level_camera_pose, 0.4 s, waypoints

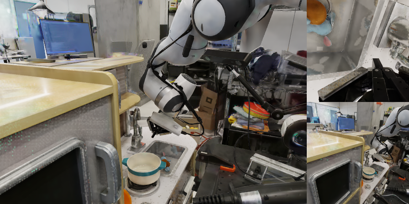R 0 449 882, -40 86 32, -88 -46 12, 0. Camera 515, 0 31 95, 100 0 0
R500612471460586532412454512000

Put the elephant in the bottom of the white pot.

R508614463485598509405483527054
